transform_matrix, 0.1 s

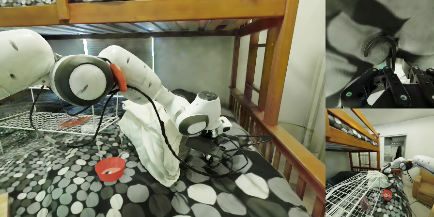R 843 3 32, 33 17 -93, -32 95 6, 28. Camera 224 -469 501, 57 76 -30, 80 -60 -1
matrix: -0.888 -0.321 0.329 0.843 -0.276 0.945 0.174 0.003 -0.367 0.064 -0.928 0.032; gripper: 0.028

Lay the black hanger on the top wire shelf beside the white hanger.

matrix: -0.891 -0.319 0.323 0.846 -0.280 0.946 0.163 0.003 -0.358 0.055 -0.932 0.027
